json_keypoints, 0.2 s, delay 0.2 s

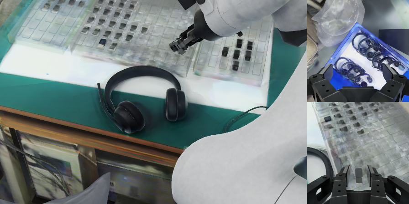R 534 -490 72, 58 20 -79, 32 -95 0, 30. L 335 244 312, 2 0 -100, -100 3 -2, 85. Camera -178 17 874, 56 -34 -76, -52 -85 0
{"right": {"points": [464.3, -513.6, 167.1, 526.0, -466.5, 72.3, 541.9, -513.8, 72.2]}, "left": {"points": [332.4, 244.2, 431.6, 282.4, 245.6, 310.6, 387.2, 242.6, 312.7]}}

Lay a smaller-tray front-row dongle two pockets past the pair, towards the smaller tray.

{"right": {"points": [470.0, -513.1, 158.6, 531.5, -464.4, 64.3, 547.7, -511.8, 63.8]}}
